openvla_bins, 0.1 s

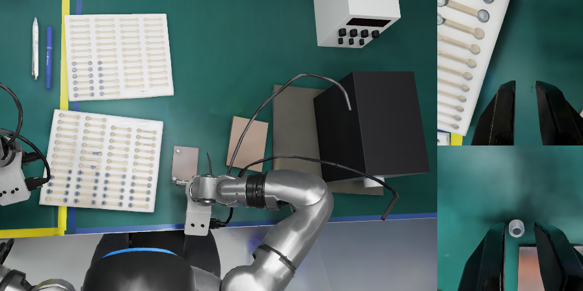R -53 110 829, -17 18 97, -98 -11 -15, 18. L -397 32 718, -17 18 97, -95 24 -21, 13. Camera 846, 17 -17 -97

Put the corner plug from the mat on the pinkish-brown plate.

128 128 128 128 128 128 61 128 128 128 128 128 128 43
